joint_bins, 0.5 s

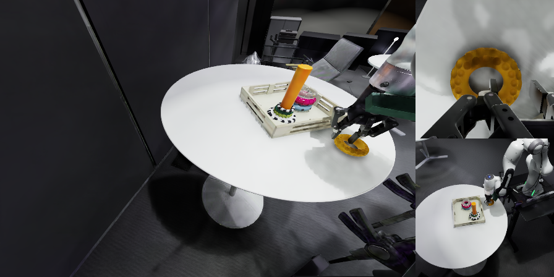R joints 13 22 -13 -145 17 165 36, 449 -29 30, 0 -2 -100, 76 65 -1, 44. Camera 344 496 350, 62 -30 -72, -42 -91 1

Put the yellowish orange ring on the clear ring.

127 129 130 128 128 130 128 127
